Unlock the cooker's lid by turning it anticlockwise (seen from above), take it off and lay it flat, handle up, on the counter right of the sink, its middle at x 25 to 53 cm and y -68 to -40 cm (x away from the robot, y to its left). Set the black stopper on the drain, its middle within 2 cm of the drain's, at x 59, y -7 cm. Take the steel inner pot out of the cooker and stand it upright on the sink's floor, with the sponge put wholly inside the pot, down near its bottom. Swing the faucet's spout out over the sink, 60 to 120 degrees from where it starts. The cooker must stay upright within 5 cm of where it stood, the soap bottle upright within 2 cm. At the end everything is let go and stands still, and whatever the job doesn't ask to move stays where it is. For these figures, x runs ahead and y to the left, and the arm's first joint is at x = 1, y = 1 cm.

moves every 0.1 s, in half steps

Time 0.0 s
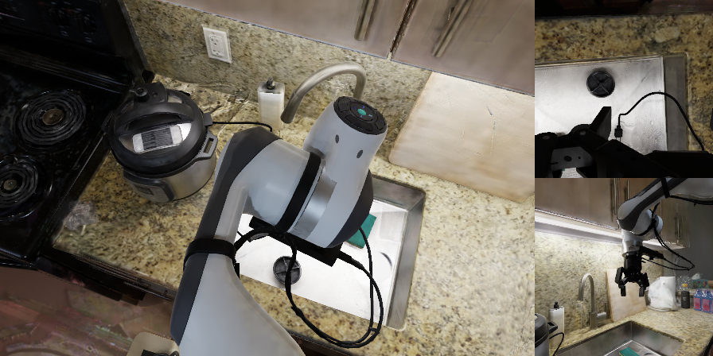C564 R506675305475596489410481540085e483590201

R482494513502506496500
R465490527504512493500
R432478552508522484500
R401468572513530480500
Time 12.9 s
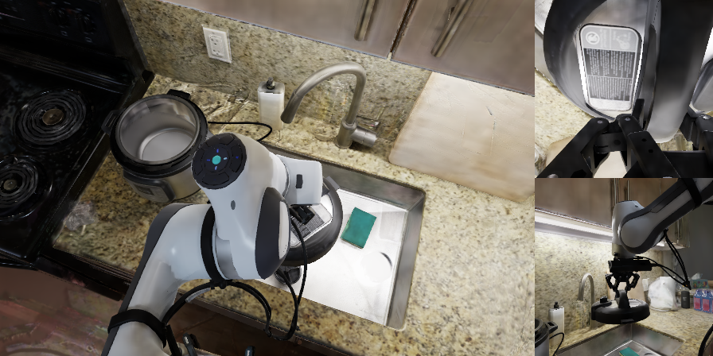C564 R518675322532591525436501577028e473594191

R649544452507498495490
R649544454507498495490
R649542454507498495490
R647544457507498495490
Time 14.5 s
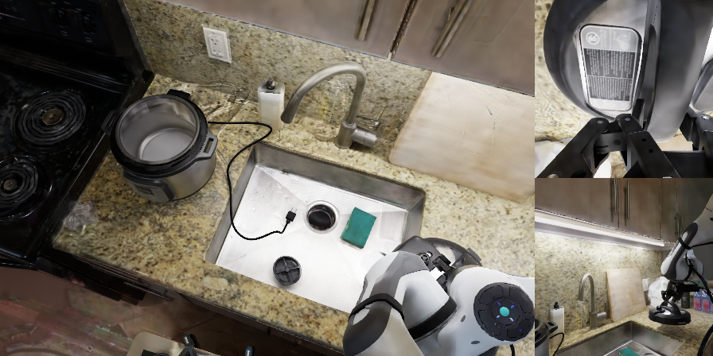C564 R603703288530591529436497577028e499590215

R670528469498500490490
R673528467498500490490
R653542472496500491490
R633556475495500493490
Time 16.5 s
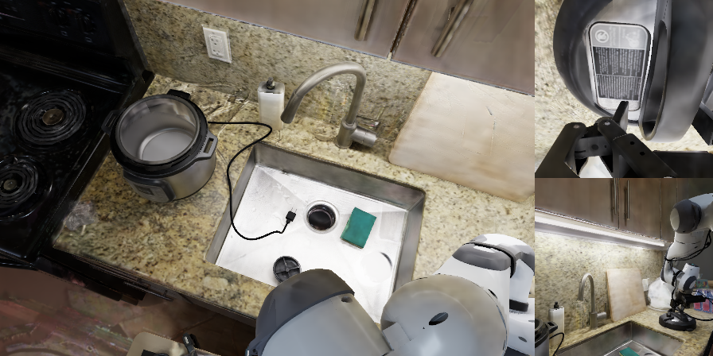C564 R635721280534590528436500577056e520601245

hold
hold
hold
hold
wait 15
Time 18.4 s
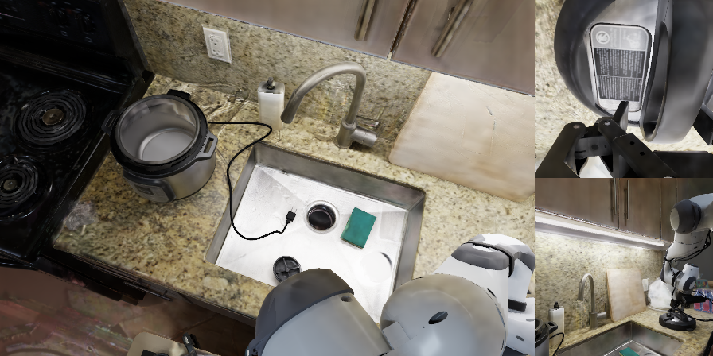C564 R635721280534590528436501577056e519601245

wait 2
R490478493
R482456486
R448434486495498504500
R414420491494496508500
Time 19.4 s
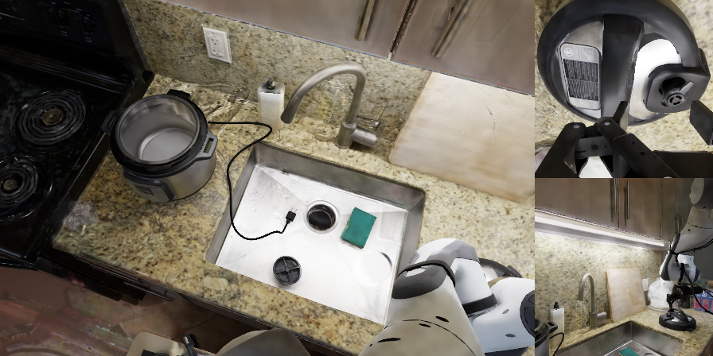C564 R614711283528594521431504572056e506592229

R328516543484494521494
R335520540484494521494
R340526538484496518494
R345530536482496518500
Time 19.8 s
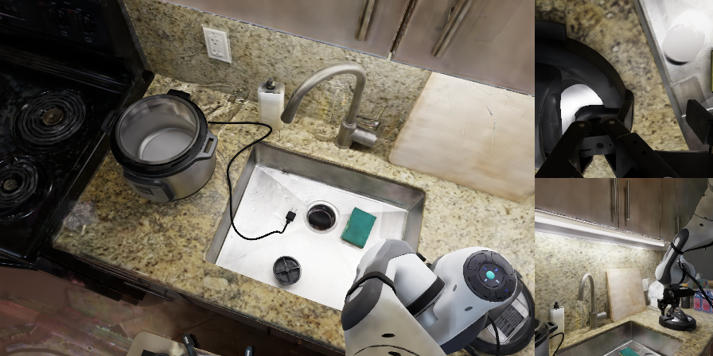C564 R589715291517597515427502568050e502590220

R349536534480496517500
R352540533477496517500
R357542531476496515500
R359542532476494515500
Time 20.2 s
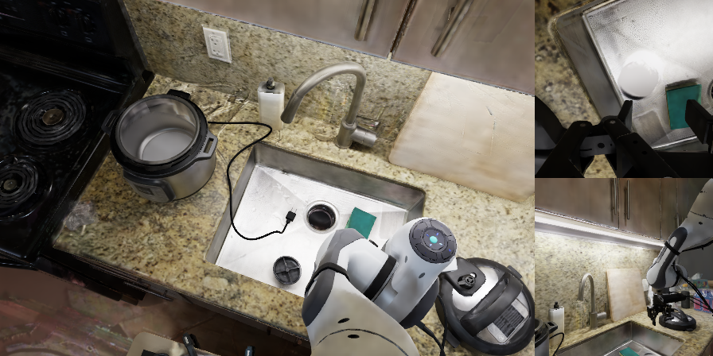C564 R566721298507599508423501564049e499589220

R360544530475494514500
R362546531475496514500
R363552532475498514494
R366560536475498514494
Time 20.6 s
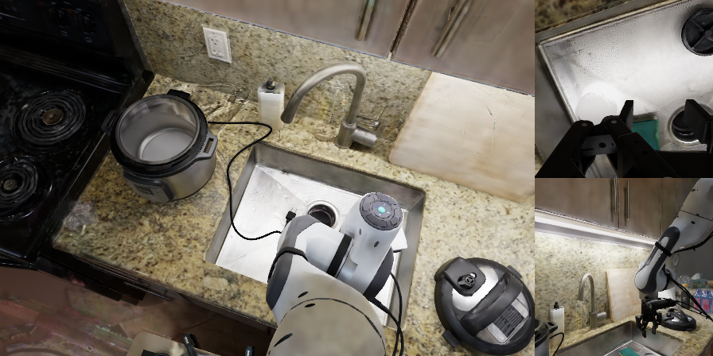C564 R543727303499600499419500558045e497590224

R371574534475498514495
R379588533475498514500
R395606528476500512500
R410622530477500509500
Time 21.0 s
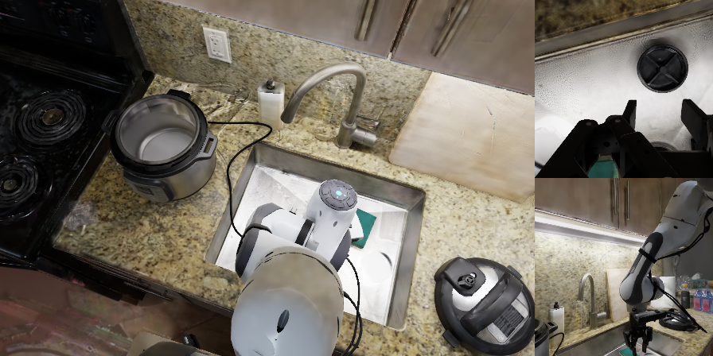C564 R523738307491599490417498556042e495592236

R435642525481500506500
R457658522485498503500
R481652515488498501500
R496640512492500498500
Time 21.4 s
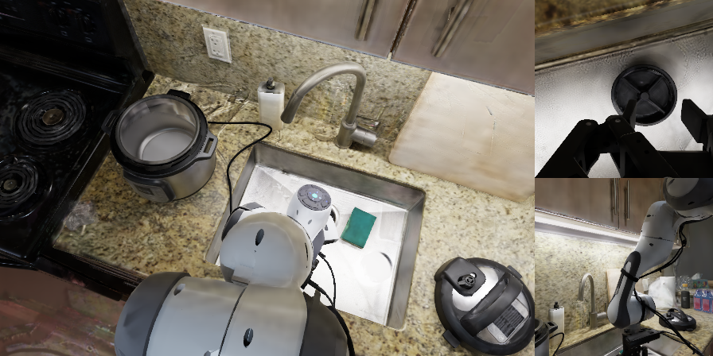C564 R514757308489598484416499555042e493599254

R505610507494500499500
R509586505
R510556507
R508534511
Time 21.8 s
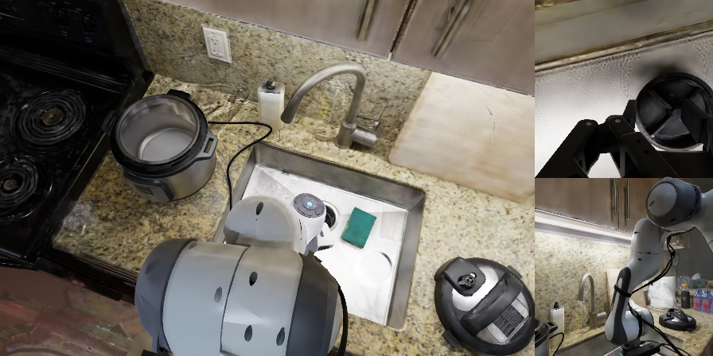C564 R514768307489598482416501554042e494606265

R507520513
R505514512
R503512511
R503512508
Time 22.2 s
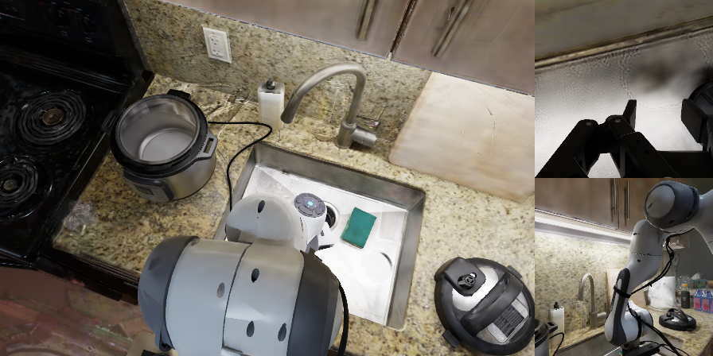C564 R514769308489598483416500554042e494606266

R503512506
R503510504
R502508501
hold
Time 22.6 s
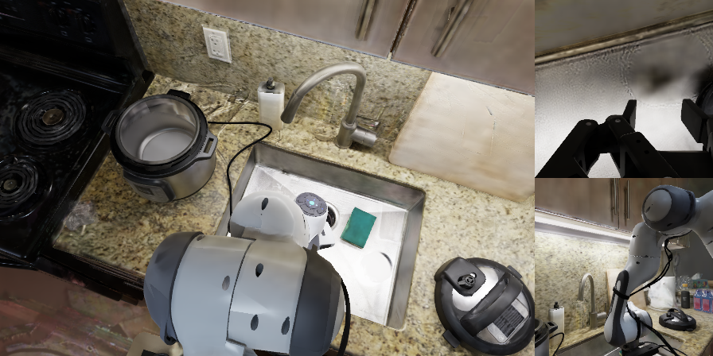C564 R515770309489598482416500555042e495608267

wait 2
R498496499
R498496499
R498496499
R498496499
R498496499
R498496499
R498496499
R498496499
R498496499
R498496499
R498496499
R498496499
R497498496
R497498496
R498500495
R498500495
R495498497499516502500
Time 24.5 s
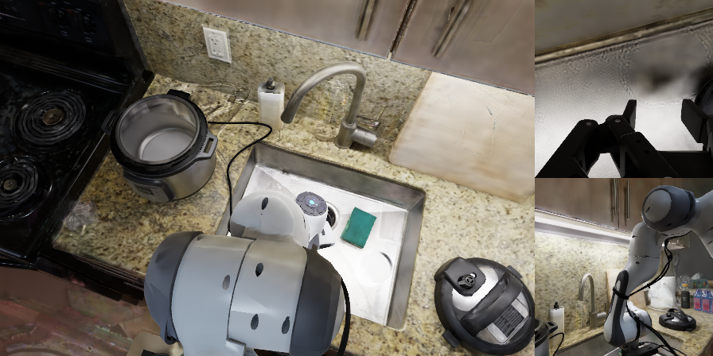C564 R515770309489598482417500556042e495608267

R493498501499530502500
R489496503500550504500
R487496507501564507500
R487496507503572508500
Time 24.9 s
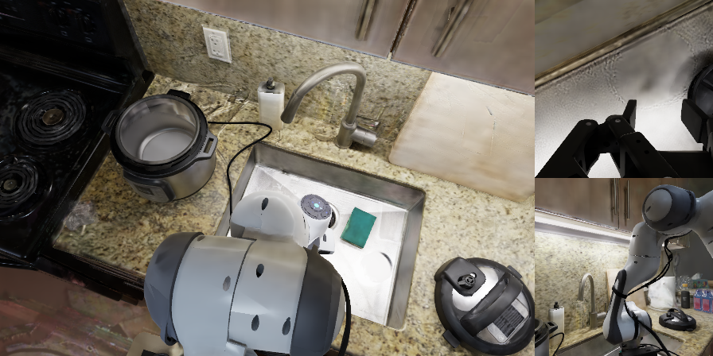C564 R512770310483597486433499574042e495607267

R490494506502576510500
R492494507501578507500
R494494508501578507500
R491494509501578507500
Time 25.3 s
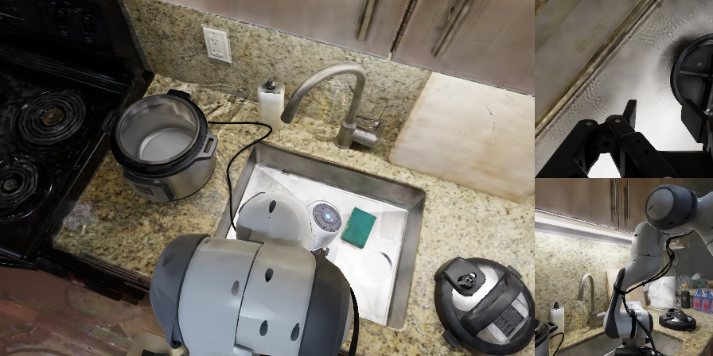C564 R510769311474596494467497594042e497607266

R493496510502578505500
R495496509502580505500
R497498510503580504500
R498498508502574501500
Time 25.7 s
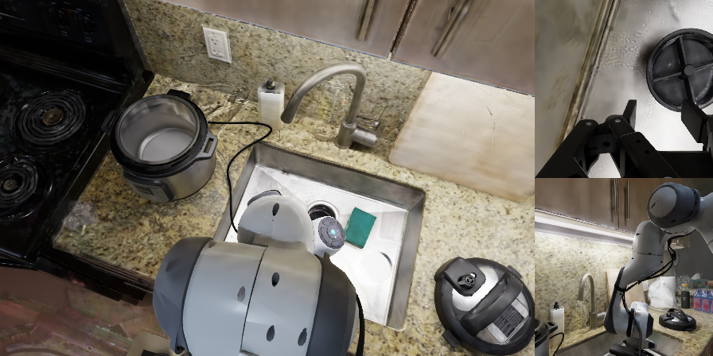C564 R507769314469595507507495600042e498606265

R499500506500566500500
R498500508501562498500
R497500510501558498500
R489504517502558496500
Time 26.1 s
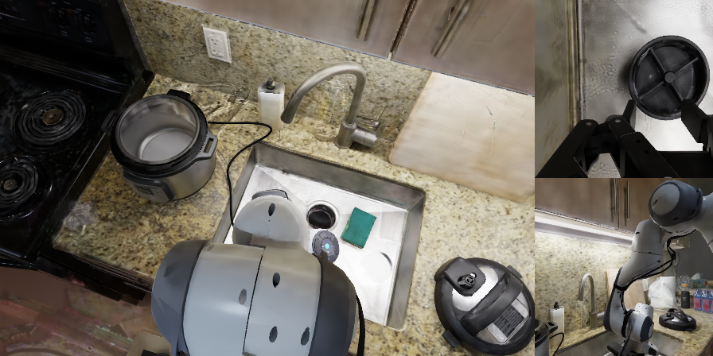C564 R503768316470594517538495592042e498606265

R482506522502556496500
R473508529503556495500
R471510539501554494500
R485514528500536491500
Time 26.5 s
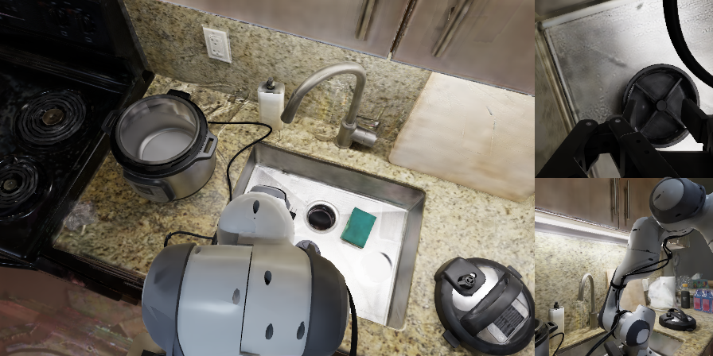C564 R497767321475593528563494577042e496606265

R501518516497518492500
R514522503496506491500
R522524496496502491500
R523524494496502491500
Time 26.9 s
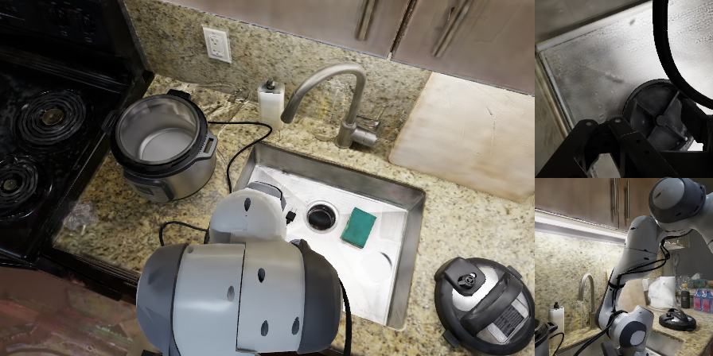C564 R495767322476593530567494574042e494606266

R523522494496502491500
R520520497497500492500
R513516498
R509508500
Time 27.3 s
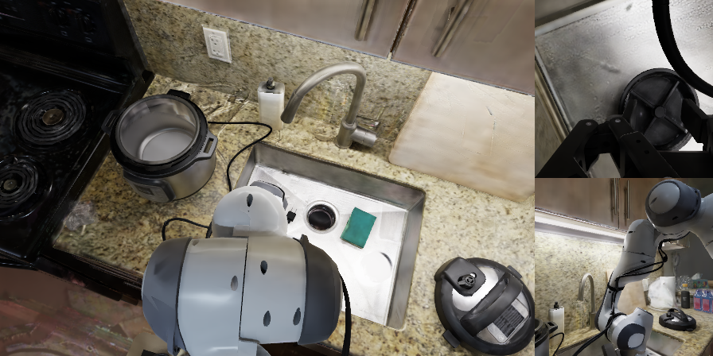C564 R497769322480594528567493574042e495608268

R504502502
R504496502
R502494501
R500494500
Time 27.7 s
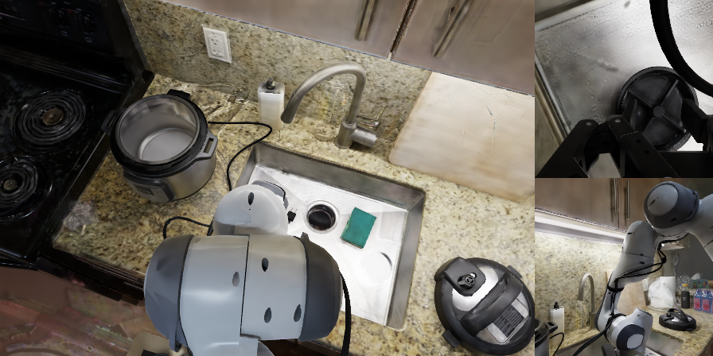C564 R498770322480594528567492574042e495609269

R500494500
R498494499
R498494499
R498494499
R498494499
R498496499
R499496497
R497498496
R497498496
R498500495
R497500496
